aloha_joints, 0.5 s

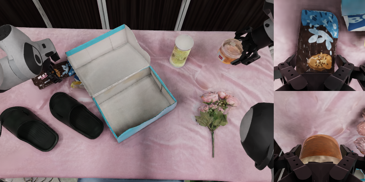R joints -7 47 -19 -73 41 100 6, 688 -381 149, -3 50 -87, -100 -6 0, 81. L joints 15 38 -3 -109 -15 149 37, 628 371 13, 9 -15 -98, -83 -55 0, 85. Camera 217 -12 850, 38 1 -93, 5 -100 1
[0.270, 0.666, -0.053, -1.897, -0.264, 2.606, 0.654, 1.00, -0.114, 0.814, -0.338, -1.274, 0.723, 1.741, 0.108, 0.95]

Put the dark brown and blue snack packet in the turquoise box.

[0.271, 0.665, -0.054, -1.897, -0.263, 2.606, 0.654, 0.84, 0.020, 0.608, -0.332, -1.623, 0.740, 1.920, 0.132, 0.48]
